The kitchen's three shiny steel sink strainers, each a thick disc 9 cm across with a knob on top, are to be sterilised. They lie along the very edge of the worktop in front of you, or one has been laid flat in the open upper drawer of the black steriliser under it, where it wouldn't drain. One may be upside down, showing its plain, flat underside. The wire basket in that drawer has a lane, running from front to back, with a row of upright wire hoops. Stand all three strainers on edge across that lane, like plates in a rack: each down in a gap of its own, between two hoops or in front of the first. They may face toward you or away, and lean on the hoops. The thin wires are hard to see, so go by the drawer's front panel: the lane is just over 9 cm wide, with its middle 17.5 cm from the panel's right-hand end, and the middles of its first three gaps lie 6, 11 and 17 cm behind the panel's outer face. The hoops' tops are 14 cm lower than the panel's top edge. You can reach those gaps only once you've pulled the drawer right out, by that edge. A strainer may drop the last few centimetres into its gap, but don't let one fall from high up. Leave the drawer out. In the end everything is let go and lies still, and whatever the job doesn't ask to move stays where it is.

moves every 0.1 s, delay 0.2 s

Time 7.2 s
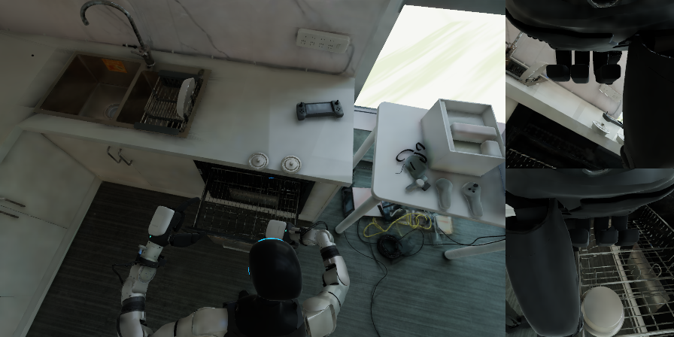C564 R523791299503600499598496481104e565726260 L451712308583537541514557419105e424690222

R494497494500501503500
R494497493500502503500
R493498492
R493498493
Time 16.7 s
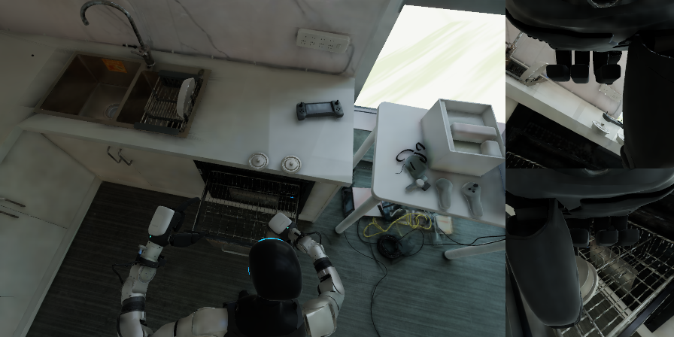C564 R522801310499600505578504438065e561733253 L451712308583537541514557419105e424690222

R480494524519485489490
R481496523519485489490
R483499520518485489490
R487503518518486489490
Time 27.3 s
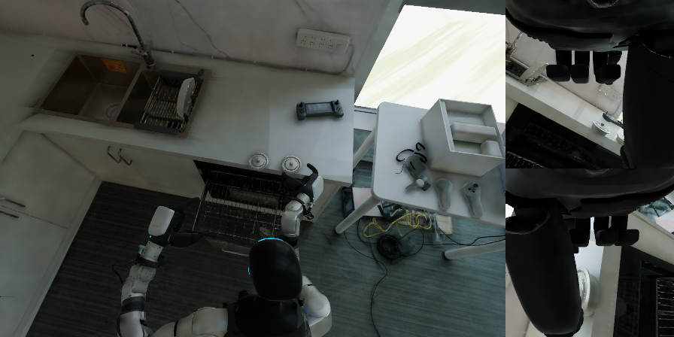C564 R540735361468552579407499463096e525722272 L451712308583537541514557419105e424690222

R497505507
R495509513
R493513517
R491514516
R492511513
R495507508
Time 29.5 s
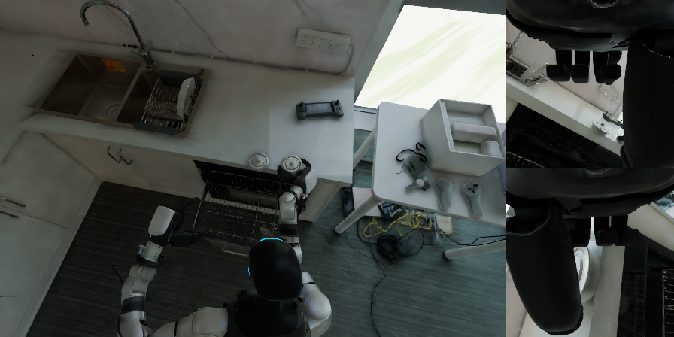C564 R536742371468552579407499463086e526716276 L451712308583537541514557419105e424690222

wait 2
R498490491500499498490
R495480483500498497490
R495479476501494490490
R493486474501489484490
R491492474501486480490
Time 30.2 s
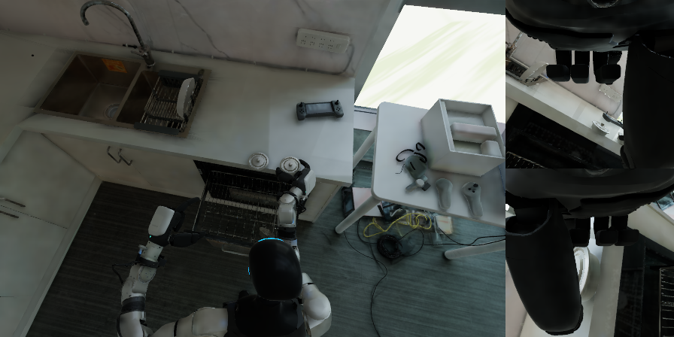C564 R534739368466553578408500460086e525719274 L451712308583537541514557419105e424690222

R488493476501484480490
R487495477501484480490
R487498477501484481490
R486502478501484481490
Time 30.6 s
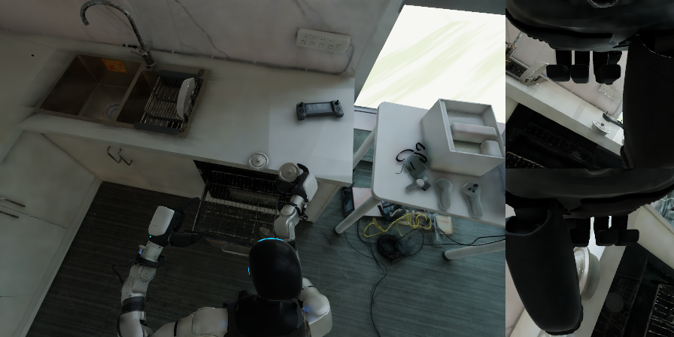C564 R532737359465560572418518445086e529727268 L451712308583537541514557419105e424690222

R488505478500485481490
R489507479500486481490
R491507480501486481490
R492510482501486482490
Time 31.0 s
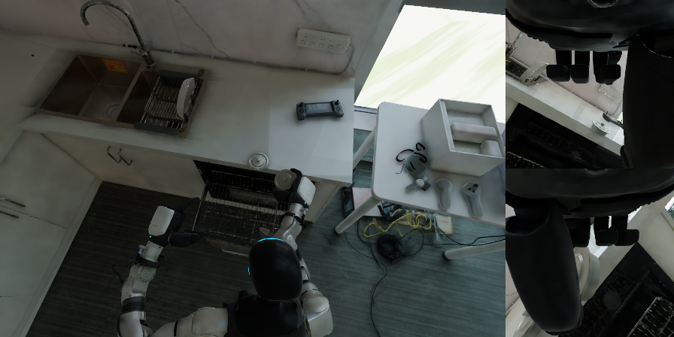C564 R527739351465567565437535430086e537733262 L451712308583537541514557419105e424690222

R493510483501486482490
R495512485501486482490
R497513485501486482490
R497514487501487482490
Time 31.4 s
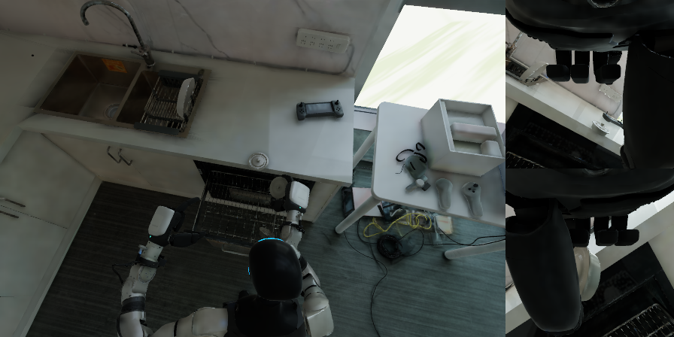C564 R522743344467575558463546420086e544736258 L451712308583537541514557419105e424690222

R497514488502487482490
R499515489502487482490
R500516490502487482490
R501516493502488482490
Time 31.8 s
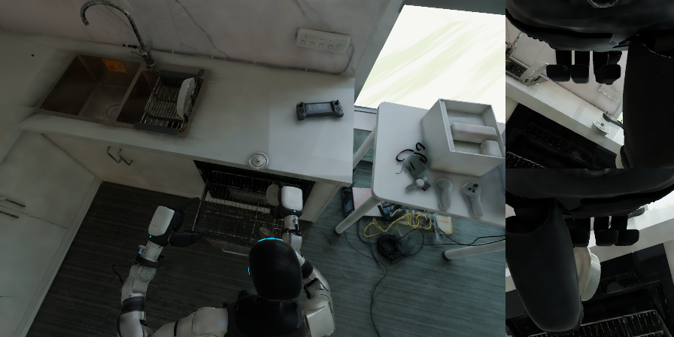C564 R517750339473581552491551415086e552736254 L451712308583537541514557419105e424690222

R501517494502488482490
R503520495502488482490
R504521495502488482490
R503521497502488482490
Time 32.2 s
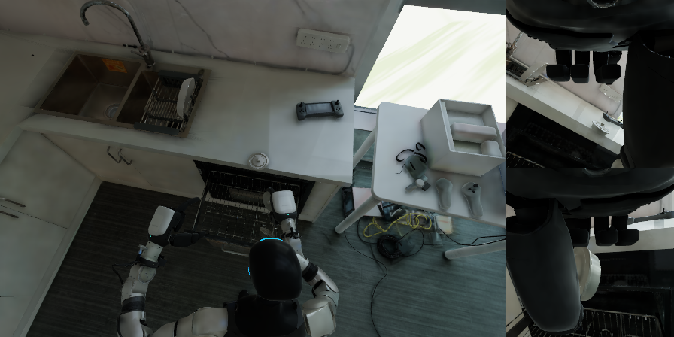C564 R514757334481586548520551416086e557735253 L451712308583537541514557419105e424690222

R503521498502488482490
R504521500502488482490
R505521501502488482490
R505522502502488482490
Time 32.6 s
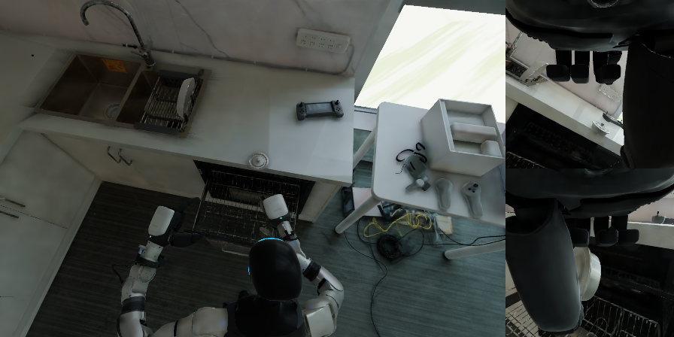C564 R511766331491589545548544424086e561733254 L451712308583537541514557419105e424690222

R505522503502488482490
R505523504502488482490
R505523504502488483490
R505525504502488483490
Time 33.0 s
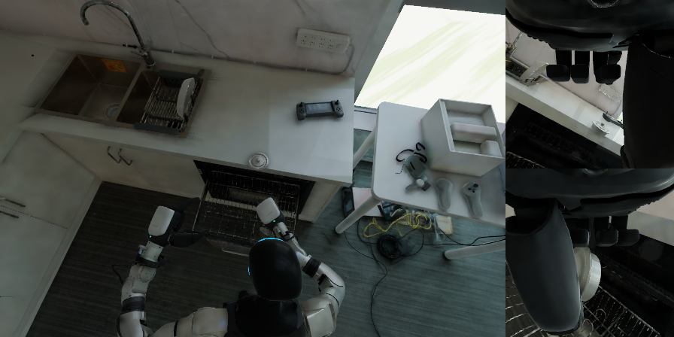C564 R509776329501589546570532436086e561731257 L451712308583537541514557419105e424690222

R504525505502488483490
R505525506501488483490
R505525506501488483490
R506526506501488483490
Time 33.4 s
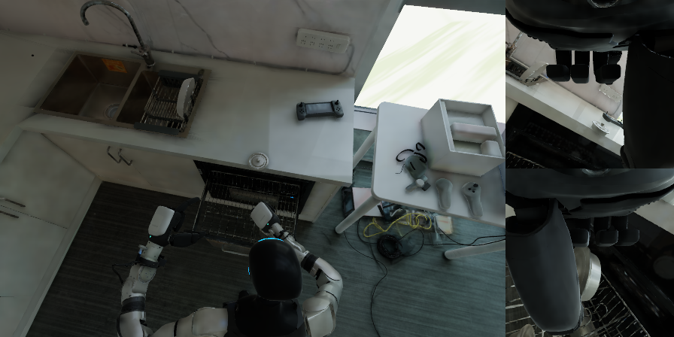C564 R508785328512586549587515453086e558730261 L451712308583537541514557419105e424690222

R507527506500489483490
R507517505500494490490
R509516505500495491490
R506513506501495492490
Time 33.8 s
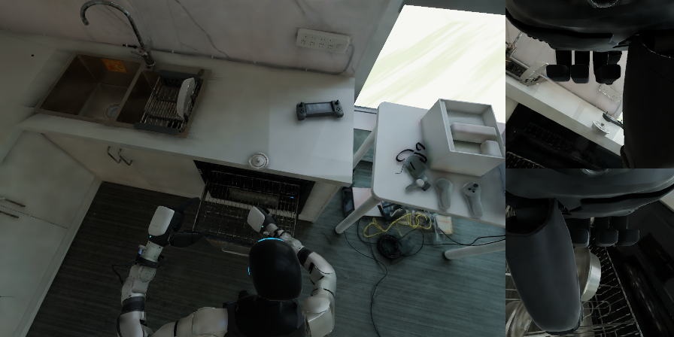C564 R508794328520582553595495470086e553729265 L451712308583537541514557419105e424690222

R506515507500495491490
R505509505500498496490
R507508505
R504506505500503502490
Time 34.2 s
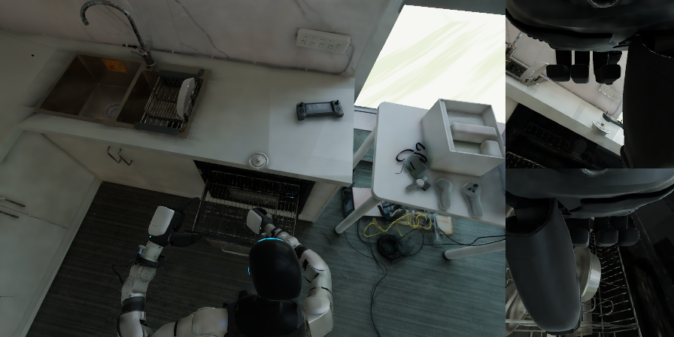C564 R508800329525579556597484481086e548728267 L451712308583537541514557419105e424690222

R505507507500504502490
R505506507501504502490
R505506506501505502490
R504506506501505502490
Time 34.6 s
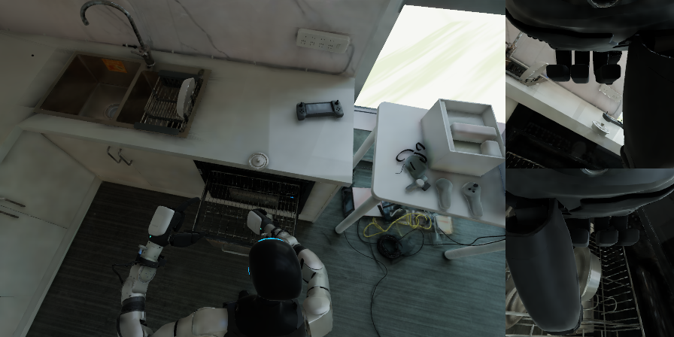C564 R509803329525579556597481483086e545729268 L451712308583537541514557419105e424690222

R505504506500505502490
R505502505500504502490
R504500503500504503490
R503500502500504503490
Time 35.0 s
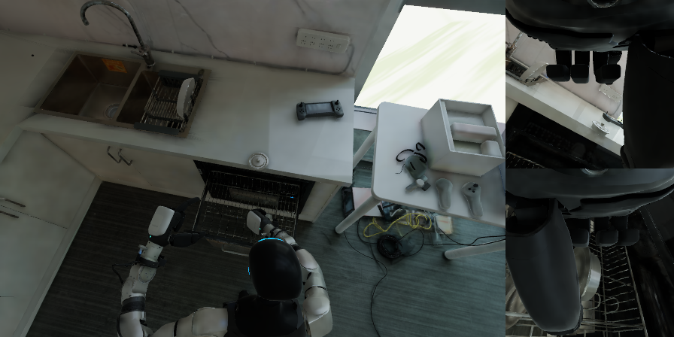C564 R509805330526578557597481482086e541729268 L451712308583537541514557419105e424690222

R501500502500504503490
R502500502500504503490
R502500501500504503490
hold
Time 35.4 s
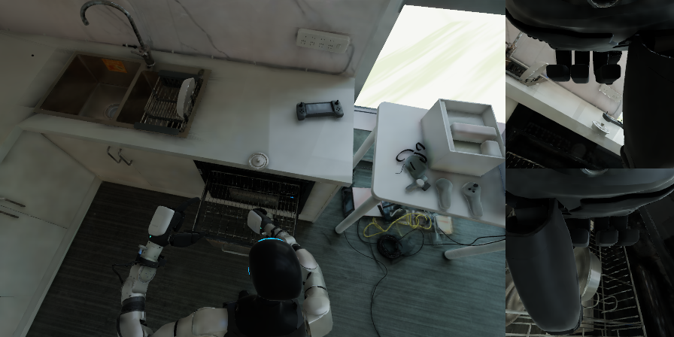C564 R510805330526578557597481482086e541729268 L451712308583537541514557419105e424690222

hold
hold
hold
hold
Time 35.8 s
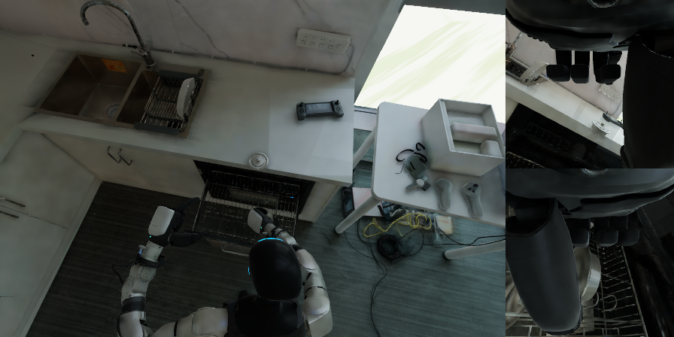C564 R510805331525579556596484479086e541729268 L451712308583537541514557419105e424690222

hold
R501502501
R502503504
R504505504
R504505504
R504503503
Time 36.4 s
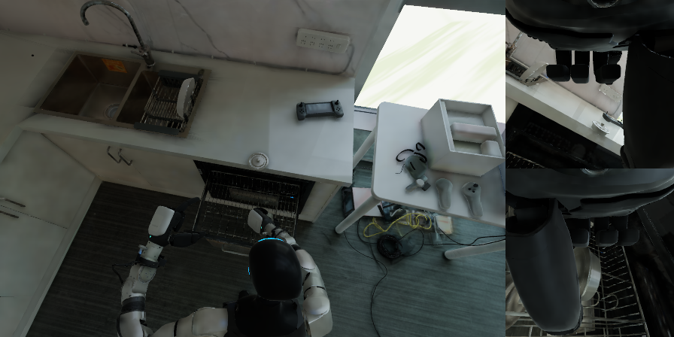C564 R510806331525579556596484479086e539729268 L451712308583537541514557419105e424690222

R505501502
R505499503501499498525
R501498502501499499525
R501500501500499499518
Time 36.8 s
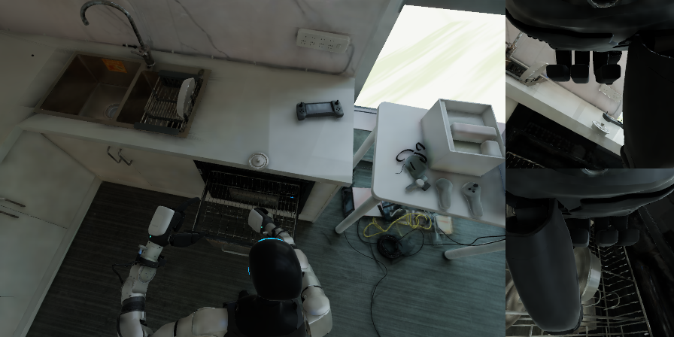C564 R510807331525579555596484478086e534728268 L451712308583537541514557419105e424690222

R499499501500499499506
R501502499499499498505
R503501499
R503500500
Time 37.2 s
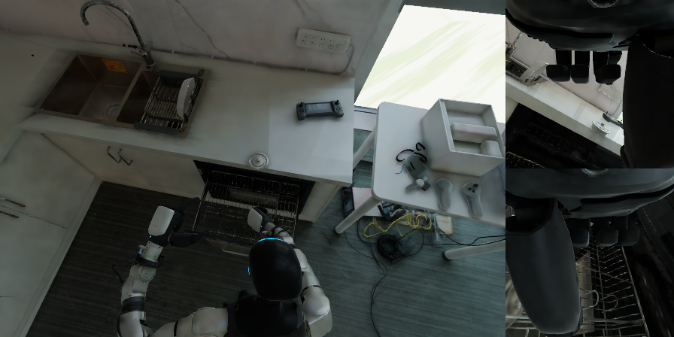C564 R510806332525579556596484478095e533728268 L451712308583537541514557419105e424690222

hold
R497500500
R497501498
R503502499
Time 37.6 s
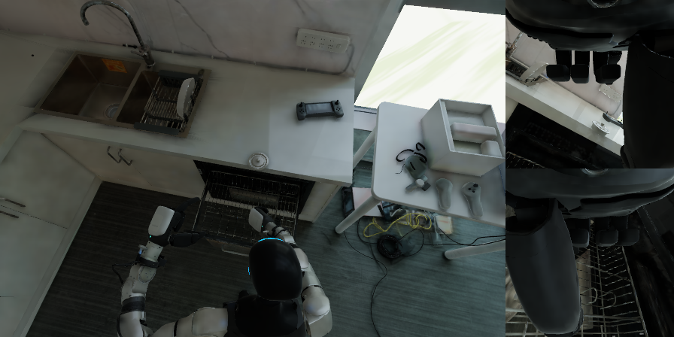C564 R510806332526579556596483479095e534728269 L451712308583537541514557419105e424690222

R503499501
hold
R497500500
R498501499
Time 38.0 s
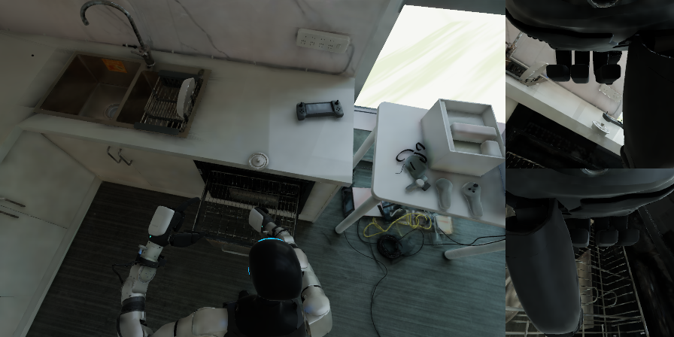C564 R511806332526579556596483479095e534728269 L451712308583537541514557419105e424690222

R503501500
R503499502
R502499502
hold
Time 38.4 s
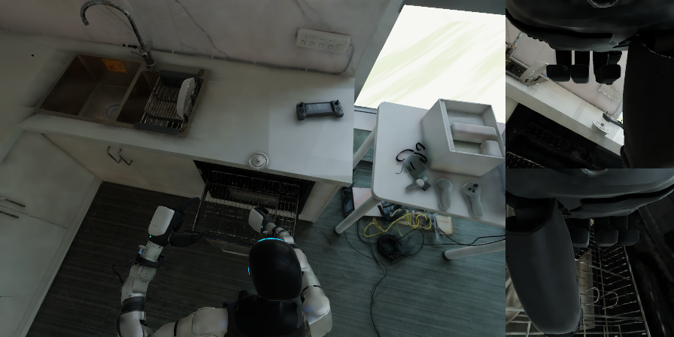C564 R511807332526579556596483479095e533728268 L451712308583537541514557419105e424690222

R498499500
hold
R498499500
hold
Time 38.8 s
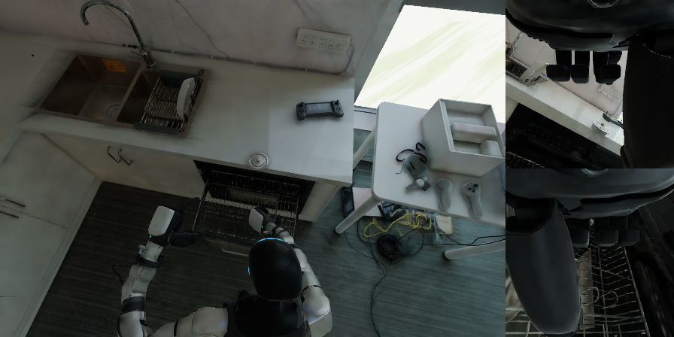C564 R511807332526579556596483479095e533728268 L451712308583537541514557419105e424690222

R501502499
R501502498
R502502499
hold
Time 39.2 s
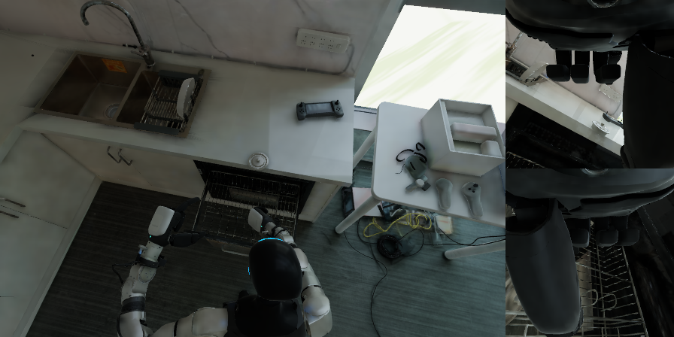C564 R510806332526579556596483479095e534728269 L451712308583537541514557419105e424690222

hold
hold
hold
hold
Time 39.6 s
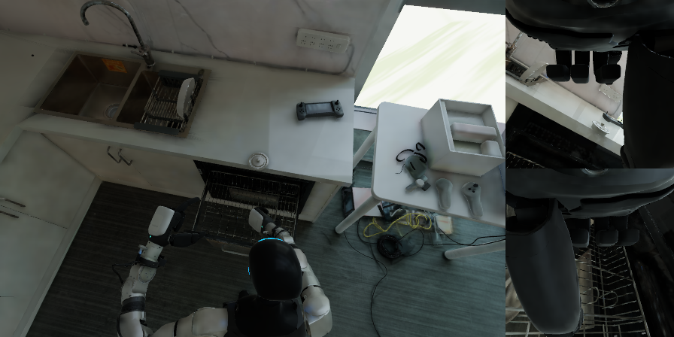C564 R511807332526579556596483479095e533728268 L451712308583537541514557419105e424690222

hold
hold
hold
hold
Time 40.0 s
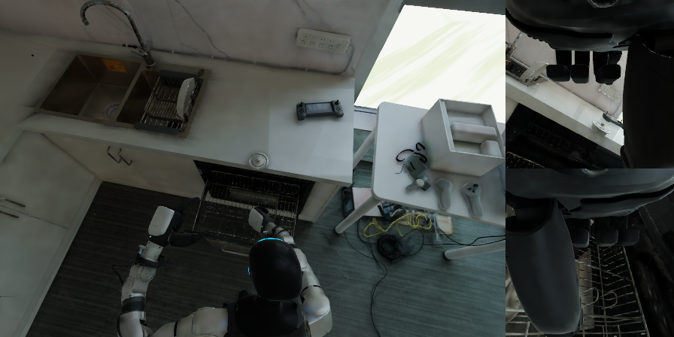C564 R511807332526579556596483479095e534728268 L451712308583537541514557419105e424690222

R507495488493502500500
R514490475487504499500
R504488476489502502500
R490490471486502504500
R504493469483505502500
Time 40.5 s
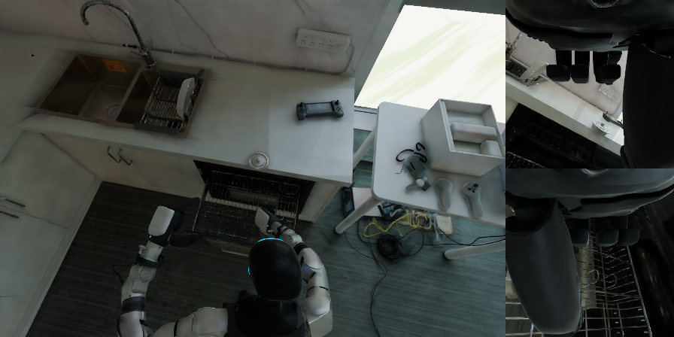C564 R518805329532581549594477477095e546728268 L451712308583537541514557419105e424690222

R516497465481507500500
R510499467482506501500
R507501473485505502500
R503500483491504502500
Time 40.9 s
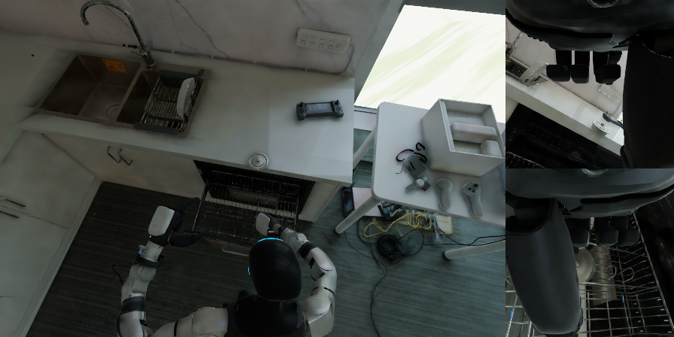C564 R521803319535588532593472477095e554726268 L451712308583537541514557419105e424690222

R504500488493504501500
R503500490494504501500
R506502488493503501500
R506502491494503501500
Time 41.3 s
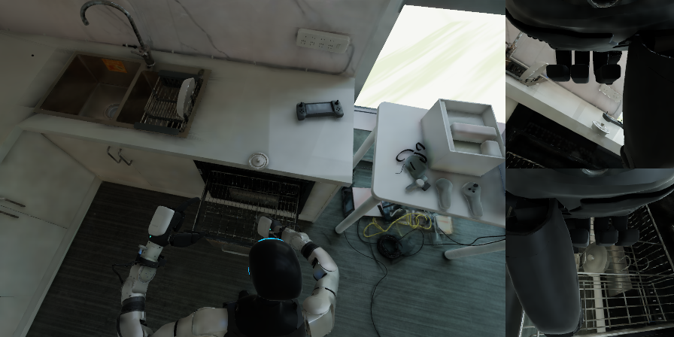C564 R523804312536591520592468478095e556725268 L451712308583537541514557419105e424690222

R506502492495504501500
R504501493496504501500
R503500494496504502500
R503501493495503502500
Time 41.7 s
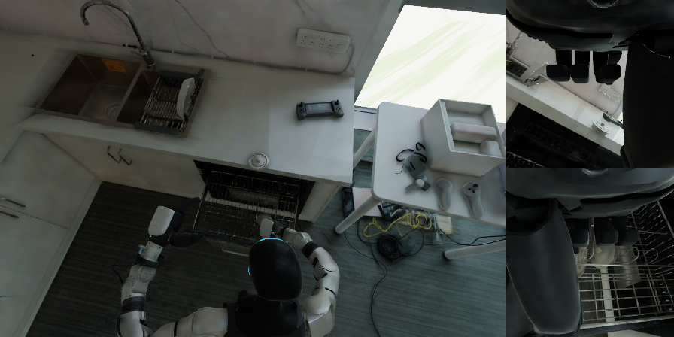C564 R525805309538592514591466478095e556725268 L451712308583537541514557419105e424690222

R503501493496502502500
R502500497498502501500
R499498500
R497498500
